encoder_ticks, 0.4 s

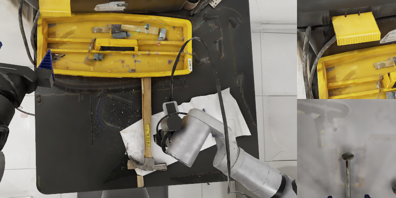R joints -28 -38 52 -105 -40 87 -41, 224 -166 16, -4 -1 -100, 16 -99 0, 30. L joints -9 8 7 -138 14 83 91, 444 214 286, 82 -13 -56, -14 -99 2, 103. Camera 302 4 847, 6 -11 -99, 0 -99 11
1726,1610,2644,859,1588,3038,1578,30,1945,2137,2126,482,2210,2995,3086,103

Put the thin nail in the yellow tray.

1726,1613,2646,866,1589,3031,1575,30,1945,2137,2126,482,2210,2995,3086,103
